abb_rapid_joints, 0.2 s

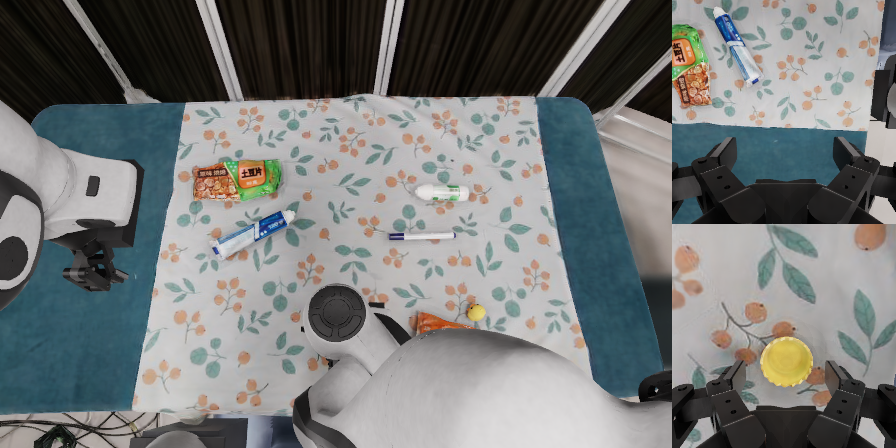R joints 14 1 29 -171 1 171 87, 228 -38 30, -1 0 -100, -100 1 1, 70. L joints 0 -41 1 -153 1 113 44, 334 253 308, 2 0 -100, -100 -2 -2, 85. Camera 157 -37 853, 35 0 -94, 0 -100 0
T_ROB_R: MoveAbsJ [13.8,0.7,29.0,-170.6,1.4,170.7,87.3], vmax, fine, tool0;
T_ROB_R: g_MoveTo 70.4;
T_ROB_L: MoveAbsJ [-0.3,-41.1,0.6,-153.1,0.6,113.1,43.9], vmax, fine, tool0;
T_ROB_L: g_MoveTo 85.0;

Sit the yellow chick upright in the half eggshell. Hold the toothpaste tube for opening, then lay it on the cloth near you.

T_ROB_R: MoveAbsJ [17.2,-12.5,29.3,-172.3,18.6,160.2,72.7], vmax, fine, tool0;
T_ROB_R: g_MoveTo 56.4;
T_ROB_L: MoveAbsJ [-0.3,-40.5,0.2,-153.3,0.4,114.0,43.2], vmax, fine, tool0;
T_ROB_L: g_MoveTo 60.0;
